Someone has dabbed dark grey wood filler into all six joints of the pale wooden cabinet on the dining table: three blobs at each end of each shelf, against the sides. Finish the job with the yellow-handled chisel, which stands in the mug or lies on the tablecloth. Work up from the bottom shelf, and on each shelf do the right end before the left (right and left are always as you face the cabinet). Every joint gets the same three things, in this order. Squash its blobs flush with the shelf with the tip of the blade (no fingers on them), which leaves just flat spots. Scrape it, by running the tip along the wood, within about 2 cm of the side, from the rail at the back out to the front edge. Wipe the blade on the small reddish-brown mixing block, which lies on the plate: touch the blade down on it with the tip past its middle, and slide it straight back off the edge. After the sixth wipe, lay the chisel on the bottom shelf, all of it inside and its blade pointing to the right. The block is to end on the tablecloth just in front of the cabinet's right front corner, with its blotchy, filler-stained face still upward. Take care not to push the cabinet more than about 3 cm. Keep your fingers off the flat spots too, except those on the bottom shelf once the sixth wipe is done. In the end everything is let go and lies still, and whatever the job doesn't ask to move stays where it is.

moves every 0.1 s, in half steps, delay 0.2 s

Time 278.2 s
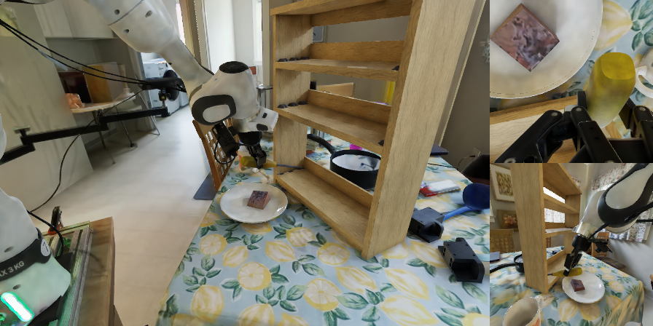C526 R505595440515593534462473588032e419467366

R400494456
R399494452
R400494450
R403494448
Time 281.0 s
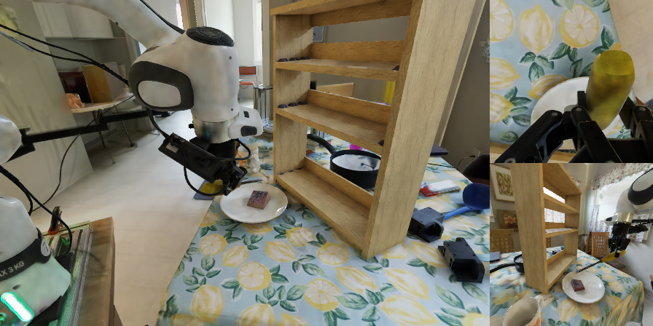C526 R481581380493595530421477557032e387453344

R515514502504490504490
R511514503504492504490
R511514506504494504490
R511516506504494504490
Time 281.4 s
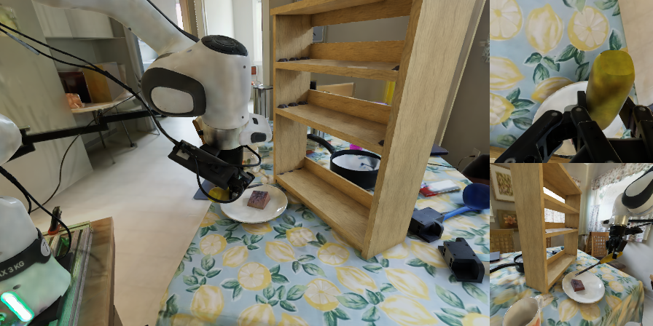C526 R483584379491595529418476553032e393454345

R511514506503494503490
R511508506504496502490
R511504506
R511500506
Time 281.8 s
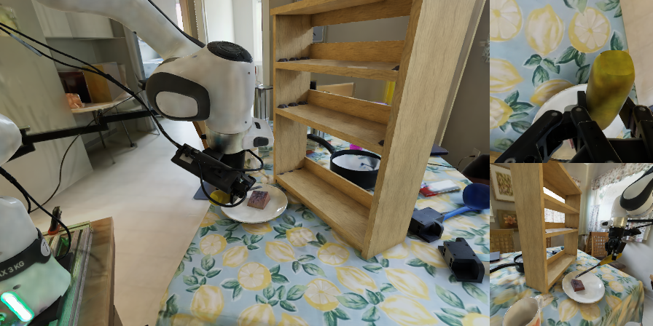C526 R484587379489595528418475552032e396454345

R510500505
R508500506
R508500506
R504500507
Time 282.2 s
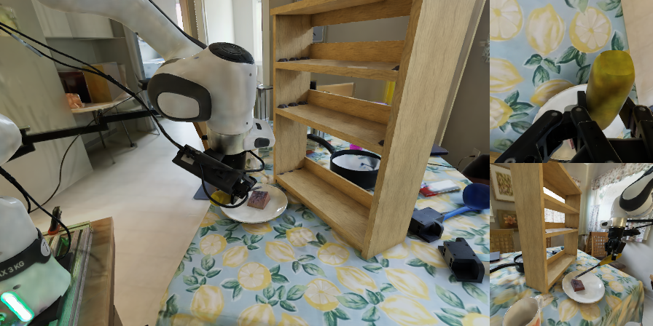C526 R484587379489595528418475551032e397455345

R501500507
R498500507
R497498506
R497498503
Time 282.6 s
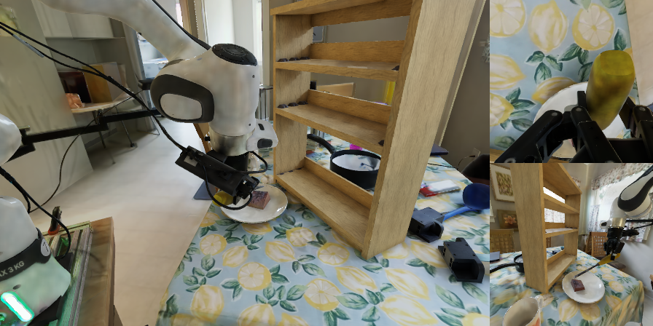C526 R485587379489595530417475550032e398455346

R496498501
R497498500
hold
hold
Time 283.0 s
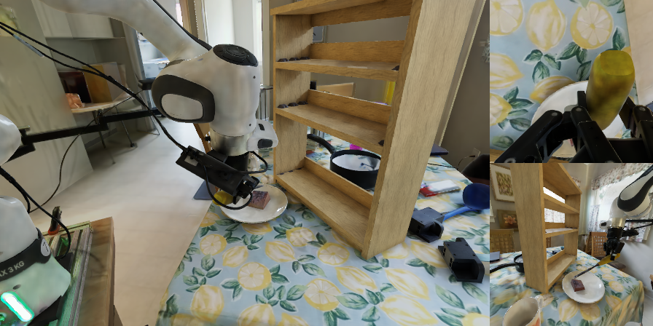C526 R485587380488595530417474550032e398455346

hold
R497508494
R496520493
R495530491
R496538493
R491552490
R488564487
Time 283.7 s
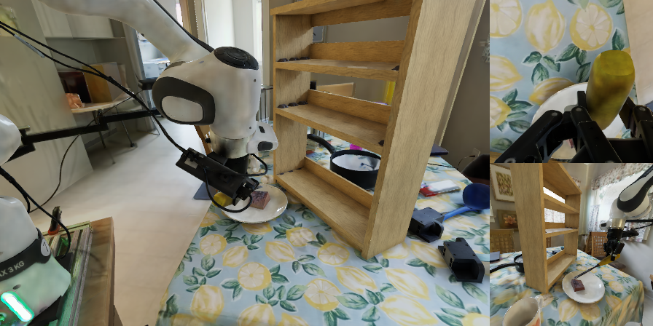C526 R485589380487594531418473550032e399455346

R491552487
R493538487
R498520489
R500512492497500494490
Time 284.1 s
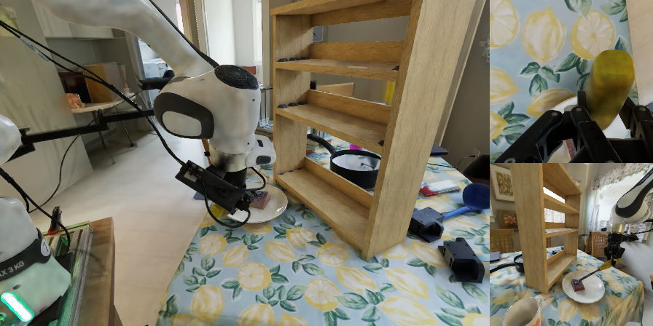C526 R483595379486594531418471549032e403456346

R496512484497500494490
R494512479496502496490
R489518467496502496490
R483520458496502496490
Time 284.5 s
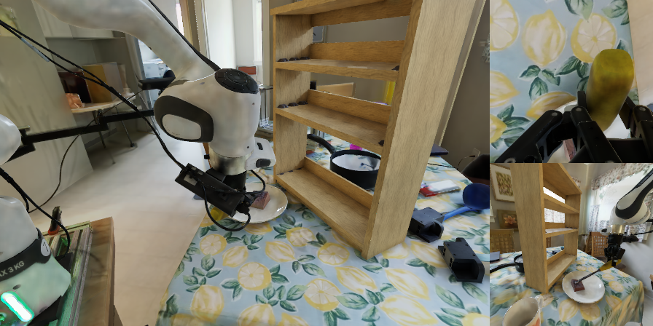C526 R483596378486594531418471549032e403456346

R477524448497502494490
R474526442497502494490
R471522439497502494490
R470516438496500493490
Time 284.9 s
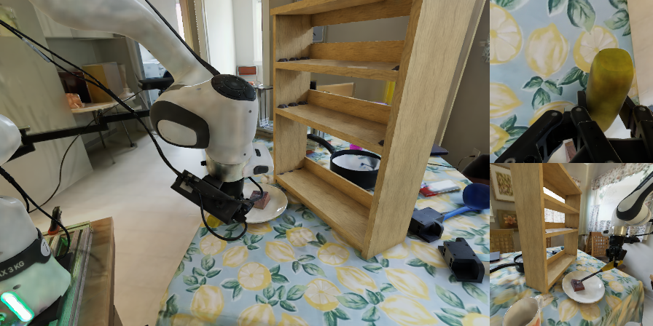C526 R481598374485594531418471549032e404456346

R471504439496500493490
R470492441496500493490
R470464444496500493490
R468440445496500493490
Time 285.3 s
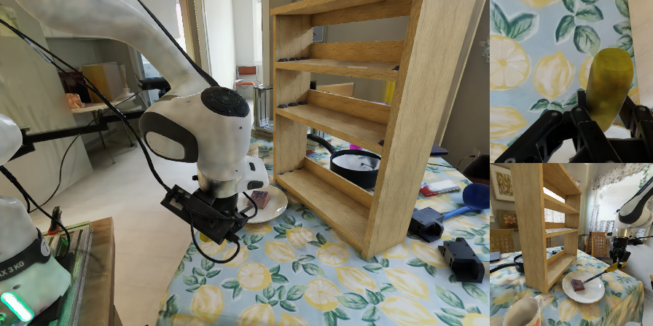C526 R478601366485594531418471549032e403456344

R467406449496500496490
R467378452
R494362464492510500490
R522356477486518502490
